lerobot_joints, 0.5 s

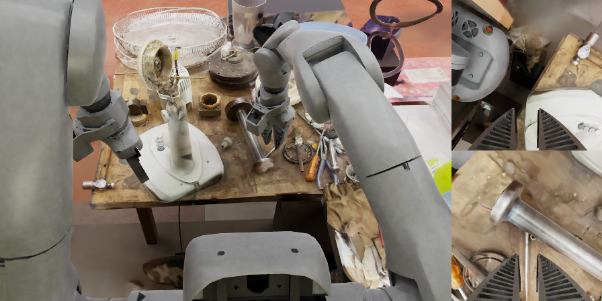R joints 72 21 168 -66 76 35 42, 611 -143 39, 12 -11 -99, 67 74 0, 25. L joints -116 -14 -171 -123 54 1 47, 417 200 169, 8 -16 -98, 87 49 -1, 30. Camera -121 36 868, 65 -4 -76, -4 -100 1
{"right_j1.pos": 72.1, "right_j2.pos": 20.7, "right_j3.pos": 167.6, "right_j4.pos": -65.6, "right_j5.pos": 75.5, "right_j6.pos": 34.7, "right_j7.pos": 42.0, "right_grip.pos": 20, "left_j1.pos": -115.8, "left_j2.pos": -14.3, "left_j3.pos": -170.7, "left_j4.pos": -122.9, "left_j5.pos": 54.4, "left_j6.pos": 1.3, "left_j7.pos": 46.8, "left_grip.pos": 25}

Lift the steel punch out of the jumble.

{"right_j1.pos": 72.1, "right_j2.pos": 20.7, "right_j3.pos": 167.6, "right_j4.pos": -65.6, "right_j5.pos": 75.5, "right_j6.pos": 34.7, "right_j7.pos": 42.0, "right_grip.pos": 20, "left_j1.pos": -121.2, "left_j2.pos": -20.1, "left_j3.pos": -175.4, "left_j4.pos": -118.9, "left_j5.pos": 60.6, "left_j6.pos": 6.0, "left_j7.pos": 59.9, "left_grip.pos": 25}
